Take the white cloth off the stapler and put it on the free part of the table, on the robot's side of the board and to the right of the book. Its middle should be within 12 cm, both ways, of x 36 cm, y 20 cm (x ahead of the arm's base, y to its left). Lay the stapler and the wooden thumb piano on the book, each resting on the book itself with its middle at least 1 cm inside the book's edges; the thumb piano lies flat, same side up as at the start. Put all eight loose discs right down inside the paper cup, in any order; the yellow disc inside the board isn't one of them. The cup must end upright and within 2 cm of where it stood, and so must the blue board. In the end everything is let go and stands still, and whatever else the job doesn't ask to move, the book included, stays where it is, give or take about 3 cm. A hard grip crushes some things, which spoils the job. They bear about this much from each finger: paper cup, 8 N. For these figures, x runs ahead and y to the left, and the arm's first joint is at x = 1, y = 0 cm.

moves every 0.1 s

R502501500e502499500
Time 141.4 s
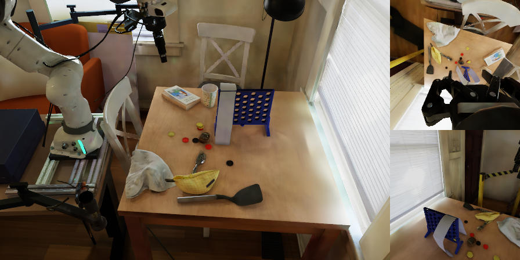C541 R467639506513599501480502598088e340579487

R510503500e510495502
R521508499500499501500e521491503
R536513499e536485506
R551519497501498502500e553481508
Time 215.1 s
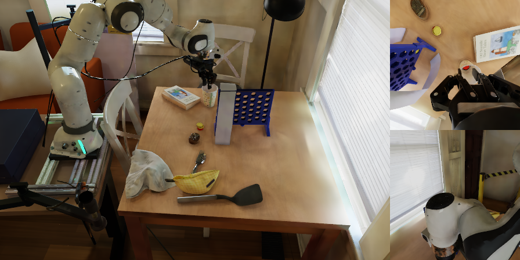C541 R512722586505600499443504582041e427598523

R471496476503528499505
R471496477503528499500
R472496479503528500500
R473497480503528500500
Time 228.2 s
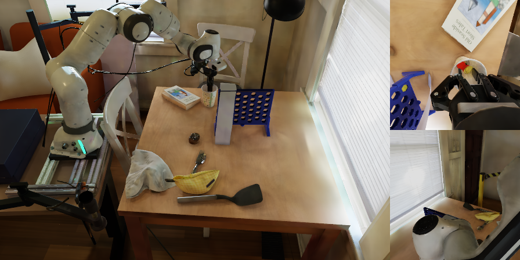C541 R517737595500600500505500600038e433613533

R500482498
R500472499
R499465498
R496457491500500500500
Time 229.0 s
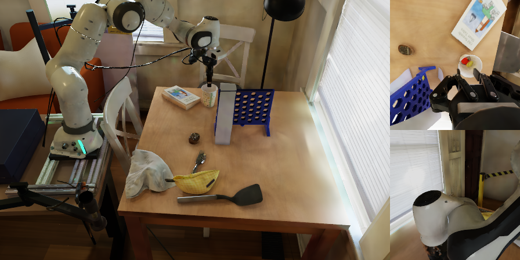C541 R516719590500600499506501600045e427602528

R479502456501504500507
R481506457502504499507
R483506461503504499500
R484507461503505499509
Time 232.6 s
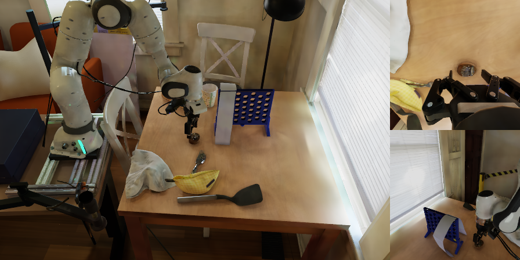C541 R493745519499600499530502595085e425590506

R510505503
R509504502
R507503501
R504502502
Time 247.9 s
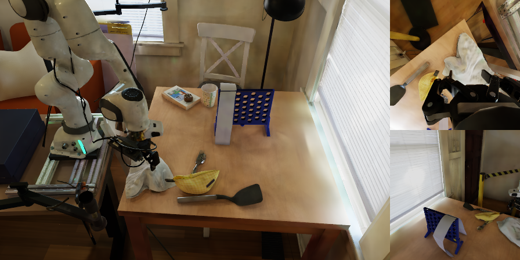C541 R447729451501600500419501558085e388573483

R503527498
R502534498
R502536499
R502535499
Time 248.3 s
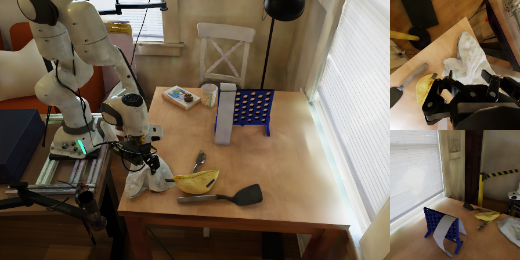C541 R447736451501600500418501558085e395575480

R502528500
R500521500
R500515499
R501510498
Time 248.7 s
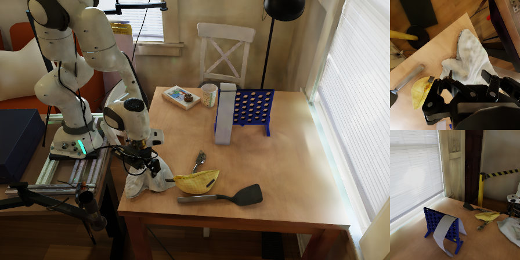C541 R447740451501600500418501557085e401577478

R501507498
R500507499
R500507499500501501464
R500507499500501501464
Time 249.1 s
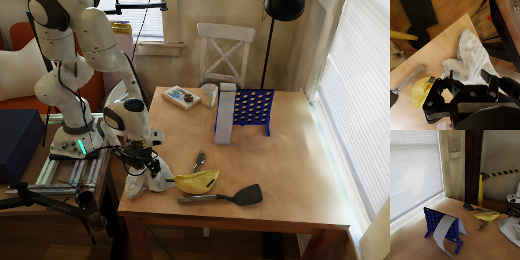C541 R448740451501600500418501558078e402577478

R499507500500501501467
R496508502501501502476
R493509504501500503485
R491510506501500503494
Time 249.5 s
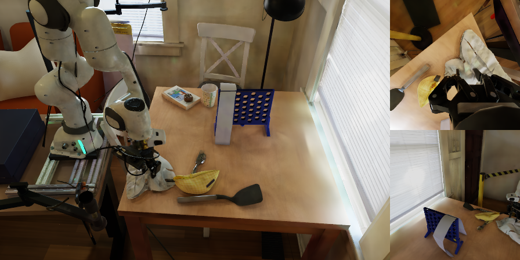C541 R450739449503600499419504559049e402577478

R488512507502500504500
R488512507502500504500
R488512507502500504500
R487511507502500504500
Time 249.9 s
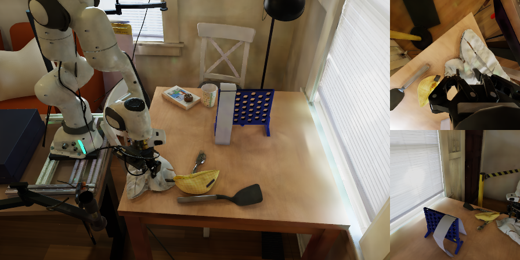C541 R450739449504600499419504559049e402577478

R487511507502499504500
R487511507502499504500
R487511507502500504500
R487510506502500504460
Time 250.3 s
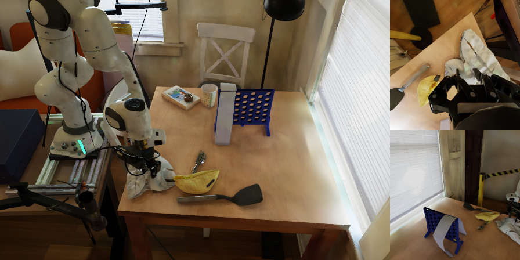C541 R451739449504600499419504558048e402577478

R487508506502500504460
R486506507502500504460
R481505508502500505462
R481501508502500505466
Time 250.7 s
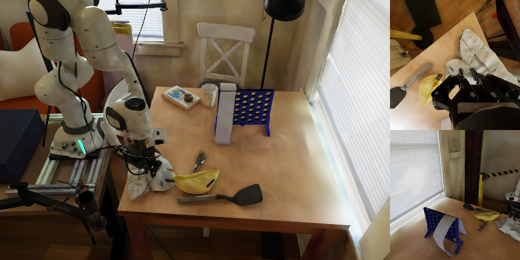C541 R452738449505600498419505558032e401577478

R482497508502500505467
R481485511502500505469
R480475515503501505472
R479458521503502505477
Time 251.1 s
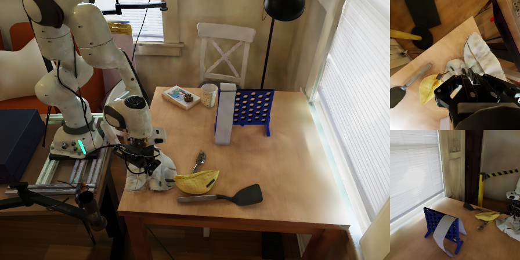C541 R451736448503600499418503557016e398576479

R482443525502502503484
R489431529500502501486
R493425532499502499486
R498437541498502498486
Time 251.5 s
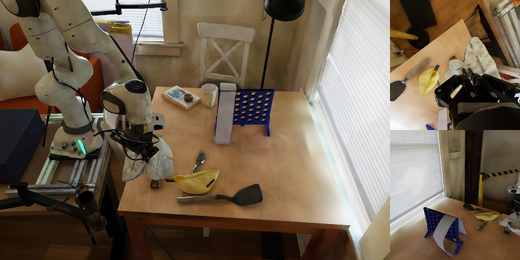C541 R449720455498600502418498557014e377572488

R500453547498502498490
R500469546
R502483547
R505492548
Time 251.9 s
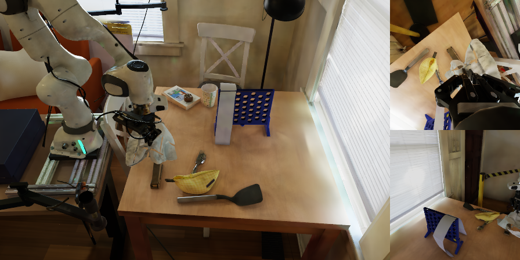C541 R451711467500600500417500556014e364572494

R506496545
R508497546
R510498547
R510498544
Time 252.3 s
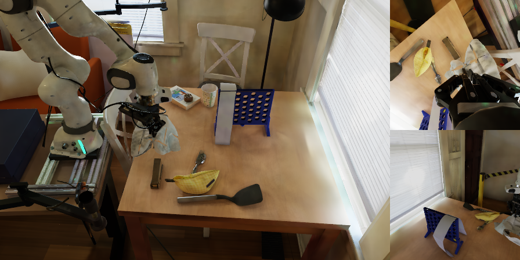C541 R454711480500600500417500556014e364572495

R513499545
R516499545
R517499543
R519500544
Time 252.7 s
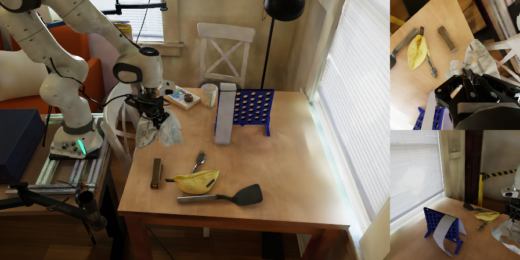C541 R457711493499600500417500556014e366572495

R519501546
R518501544
R519503545
R519505546
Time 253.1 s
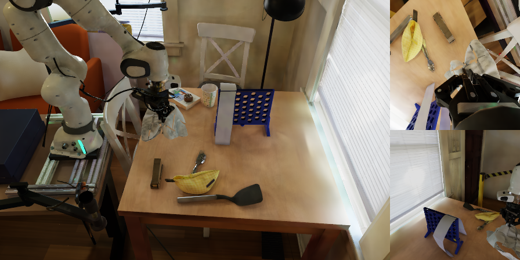C541 R462712505500600500417500556014e372571496

R518506543500503500490
R517517539
R517527535500503500490
R515530528500503500490
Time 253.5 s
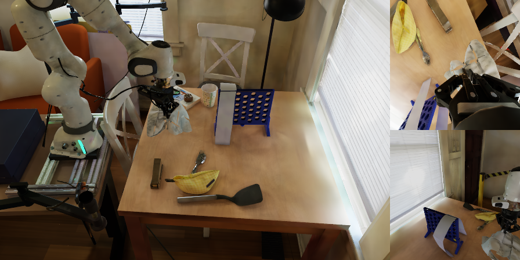C541 R465717516500600501418500557013e382572497

R512534518
R509533509
R508529503
R507524500
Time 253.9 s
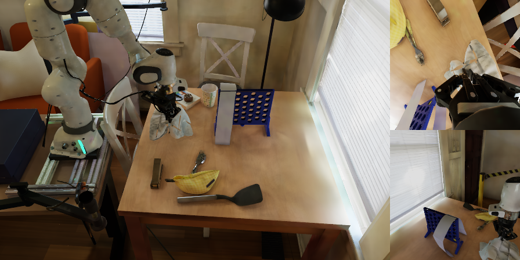C541 R467726520499600501418498557013e395574497

R507519498
R507512498
R506509497499502498490
R506507497498502498490
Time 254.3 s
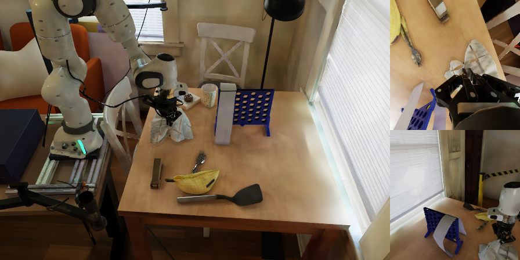C541 R467731520499600502418498557013e401576496

R505507496498502498490
R505508496
R504509496
R503509496
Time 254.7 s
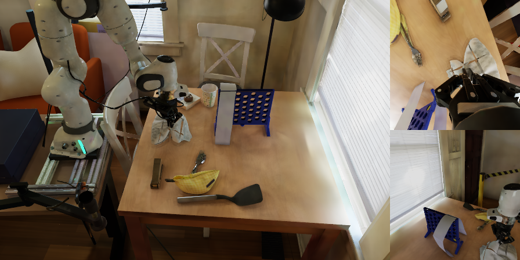C541 R468733519500600501418499557013e403576496

R501507496
R500505497
R499503497
R499502496
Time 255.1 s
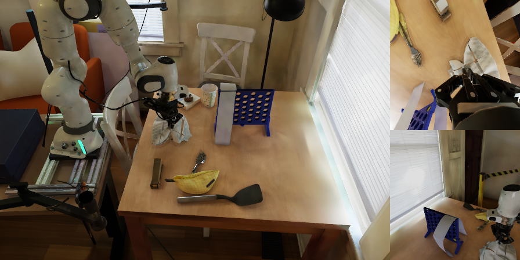C541 R469734519500600501418499557013e405577496

R500501496
R500501496
R499501497
R499501498
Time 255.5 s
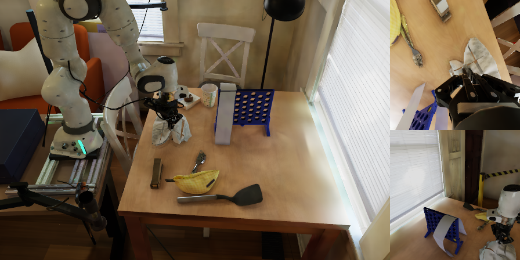C541 R469734519500600500418500558013e405577496

hold
hold
hold
hold
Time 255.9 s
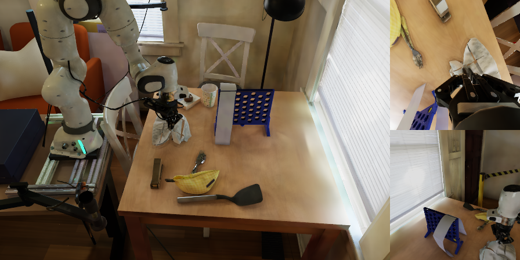C541 R469734519500600500419500558013e405577496

hold
hold
hold
hold
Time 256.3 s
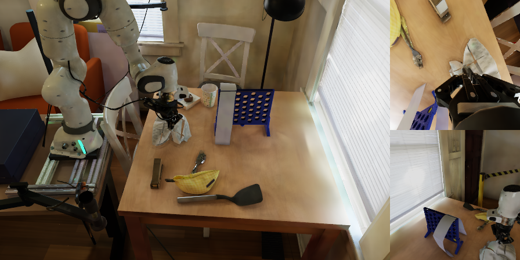C541 R468734518500600500419500558013e405577496

hold
hold
hold
hold
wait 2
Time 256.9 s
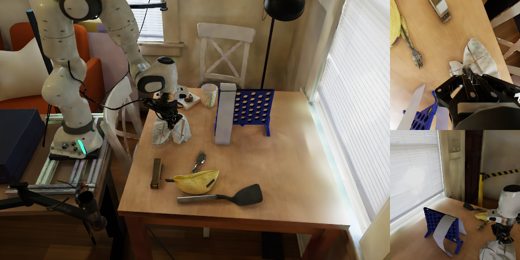C541 R468735518500600500419500558013e405577496

hold
hold
hold
hold
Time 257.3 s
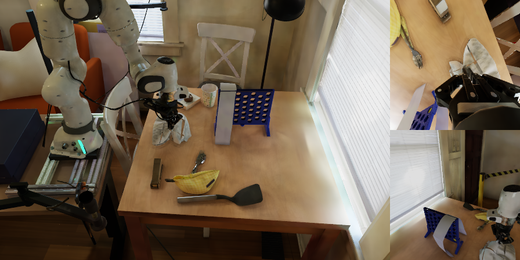C541 R468735518500600500419500558013e405577496

hold
hold
hold
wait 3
R500500500500500500540
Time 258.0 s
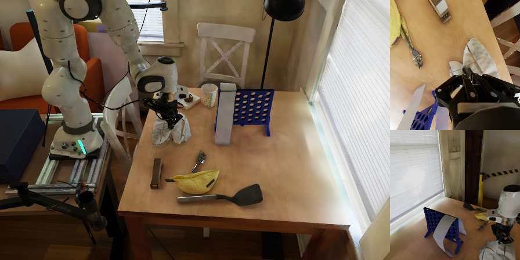C541 R468735518500600500419500558013e405577496

R500500500500500500540
R500500500500500500540
R500500500500500500537
R500500500500500500528
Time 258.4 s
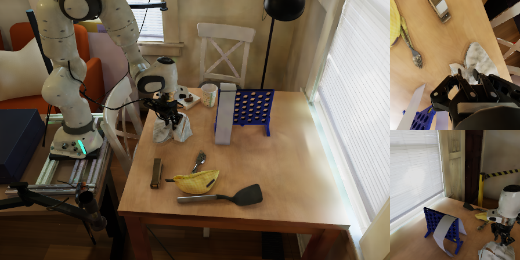C541 R468735518500600500419500558043e405577496

R500499500500500500520
R501499500500500500511
R501499500
R501499500
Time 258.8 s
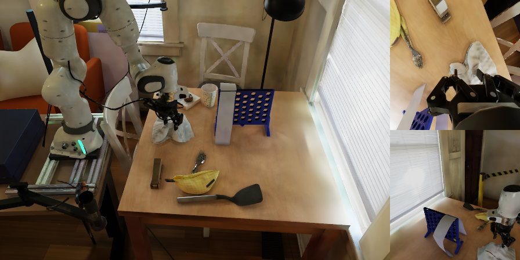C541 R468735518500600500419500558059e405577496

R501499500
R501499500
R501499500
R501499500
R501499500
R501499500
R500491500
R500482500
R497470489500497500500
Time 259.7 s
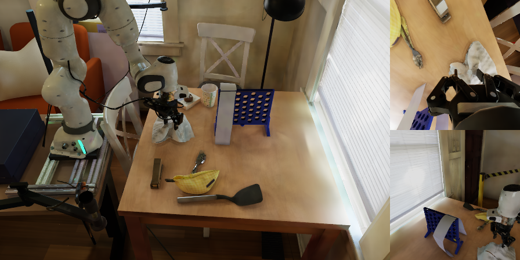C541 R469733519500600500419500558059e403577496

R493461478500493500500
R489469464500490500500
R483480454500487499500
R480491456500488500500
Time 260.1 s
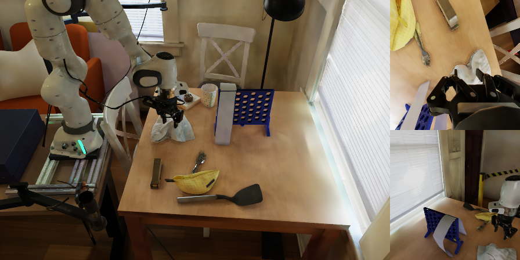C541 R468726510500600500413500550059e394574495

R478499455500488500500
R479502455500487500500
R483503460500488499500
R485503459501488498500
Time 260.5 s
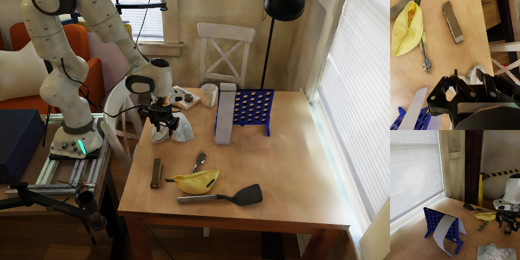C541 R463727497498600500408498538059e390573493

R485503457501487498500
R487502460501488498500
R487504458500488498500
R488507458500487497500
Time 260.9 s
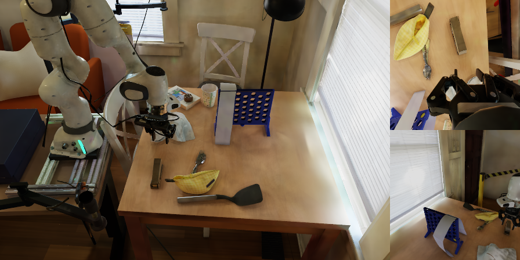C541 R459728485498600500404498527059e390573491

R489507461500488497500
R491511464500488498500
R494513469500489498500
R496515473499490499500
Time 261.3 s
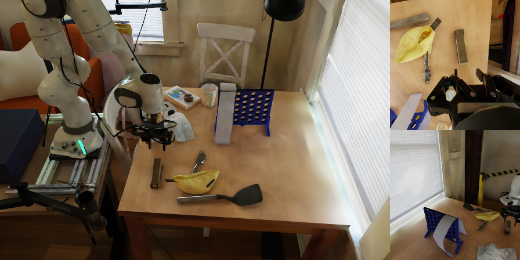C541 R457730476499600501401499516059e391573488

R497515477499492499500
R498514480499493499500
R500511485500495499500
R501510486500495499500
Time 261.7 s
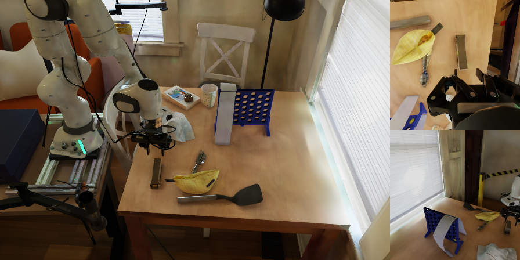C541 R455733471499600500401499510059e394574486

R502509487500496499500
R503510487500496499500
R503510487500497499500
R503511487500497499500
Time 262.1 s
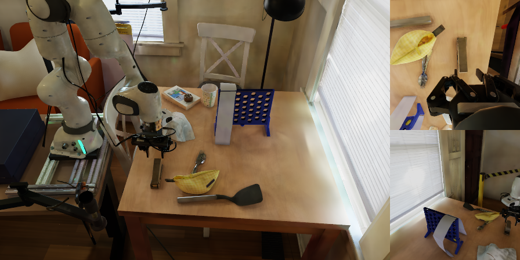C541 R455734469499600500400499506059e396574485

R503509489
R503507491
R503505493
R503504494
